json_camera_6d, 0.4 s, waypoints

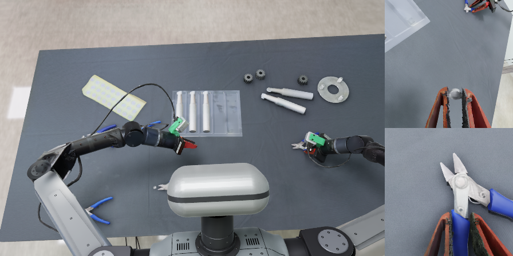R 478 90 1204, -44 14 89, 43 -84 34, 16. L 1 63 1059, 83 18 52, 42 41 -81, 10. Camera 1165, -2 -39 -92
{"right": {"position": [0.478, 0.090, 1.204], "rotation": [-0.790, -0.531, -0.307, 0.430, -0.836, 0.341], "gripper": 0.016}, "left": {"position": [0.001, 0.063, 1.059], "rotation": [0.361, -0.895, -0.260, 0.423, 0.406, -0.810], "gripper": 0.010}}

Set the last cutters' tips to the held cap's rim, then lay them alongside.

{"right": {"position": [0.418, 0.078, 1.154], "rotation": [-0.734, -0.572, -0.367, 0.440, -0.812, 0.384], "gripper": 0.000}, "left": {"position": [0.002, 0.063, 1.059], "rotation": [0.361, -0.896, -0.259, 0.423, 0.405, -0.811], "gripper": 0.000}}
